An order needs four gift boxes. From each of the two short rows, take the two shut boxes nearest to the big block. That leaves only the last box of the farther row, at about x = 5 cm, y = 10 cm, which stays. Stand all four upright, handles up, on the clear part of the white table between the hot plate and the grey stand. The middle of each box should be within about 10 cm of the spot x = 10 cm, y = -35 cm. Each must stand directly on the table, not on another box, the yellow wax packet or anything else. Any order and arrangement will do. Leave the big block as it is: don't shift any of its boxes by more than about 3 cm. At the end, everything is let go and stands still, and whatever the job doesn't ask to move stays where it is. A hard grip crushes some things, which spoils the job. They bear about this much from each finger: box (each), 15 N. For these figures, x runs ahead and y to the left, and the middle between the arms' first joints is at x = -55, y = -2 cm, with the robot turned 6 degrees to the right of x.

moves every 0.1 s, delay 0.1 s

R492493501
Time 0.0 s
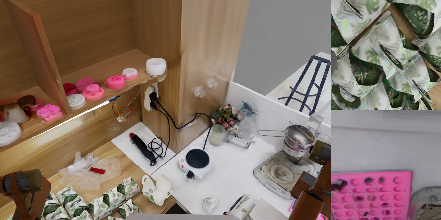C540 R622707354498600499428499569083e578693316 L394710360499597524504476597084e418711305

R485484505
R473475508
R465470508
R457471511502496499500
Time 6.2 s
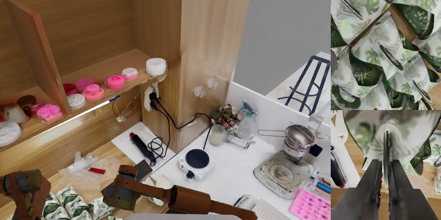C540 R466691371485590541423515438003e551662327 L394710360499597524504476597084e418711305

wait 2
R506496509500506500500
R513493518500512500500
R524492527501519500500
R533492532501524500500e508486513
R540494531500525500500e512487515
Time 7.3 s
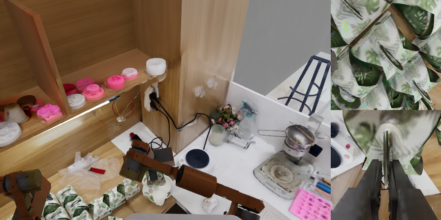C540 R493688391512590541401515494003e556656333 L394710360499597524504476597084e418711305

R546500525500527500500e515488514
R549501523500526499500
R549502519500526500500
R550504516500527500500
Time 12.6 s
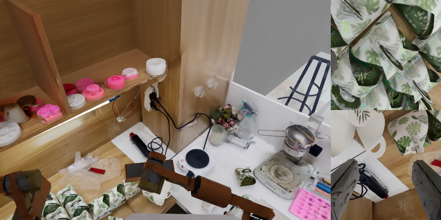C540 R478696384478589540404488474037e566669332 L394710360499597524504476597084e418711305

R452514473503476504500
R458518479502478503500
R474520490501484502500
R488519498501490502500
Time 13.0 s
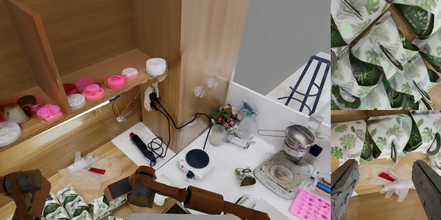C540 R458702375461586533419486442037e563670330 L394710360499597524504476597084e418711305

R496511500501496500500
R500504500
R500500501
hold
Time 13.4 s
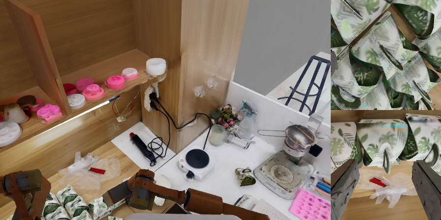C540 R457707375460586531423487438037e563672329 L394710360499597524504476597084e418711305

hold
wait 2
R494504506499499501495
R488508513499498501495
R484512517500498500491
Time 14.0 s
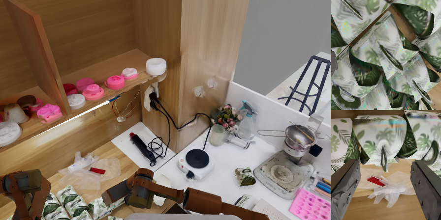C540 R455708376458586531424486437035e562671329 L394710360499597524504476597084e418711305

R482513518500497500492
R485513513500498500493
R489512509500500500495
R491512506
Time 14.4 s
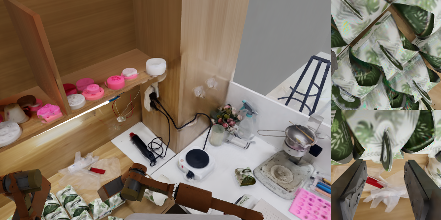C540 R449713383458586529426486435025e556666328 L394710360499597524504476597084e418711305

R493512505
R496507502500500500481
R499502500500500500481
hold
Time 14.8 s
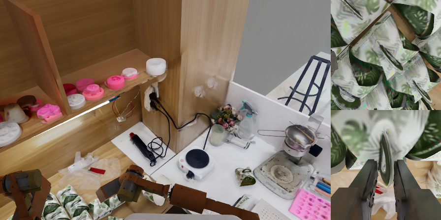C540 R447717385458586529425486435007e554665327 L394710360499597524504476597084e418711305

hold
hold
hold
R499490501
R499480501
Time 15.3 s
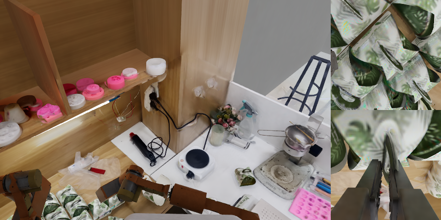C540 R447717385458586529425486435004e553664327 L394710360499597524504476597084e418711305

R500471501
R500467501
R499460501
R500457500e501476512
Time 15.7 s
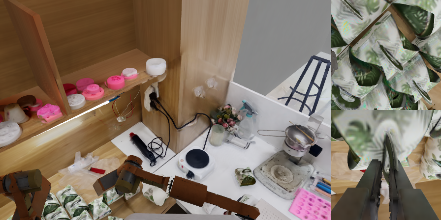C540 R446704385458586529426486435004e553659330 L394710360499597524504476597084e418711305

R499463501e502477511
R500472502
R501486501
R500497500
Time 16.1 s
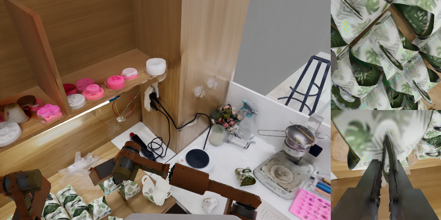C540 R446691385457586529426486434004e553651333 L394710360499597524504476597084e418711305

hold
hold
R510496506500505500500
R519492513500509500500
R536493518500515500500
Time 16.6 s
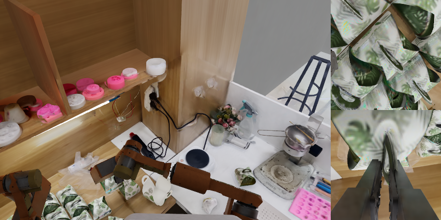C540 R448689386459586531423485438004e555652334 L394710360499597524504476597084e418711305

R549494520500520500500
R560498521500524500500
R564499520500526500500
R567500520500526499500
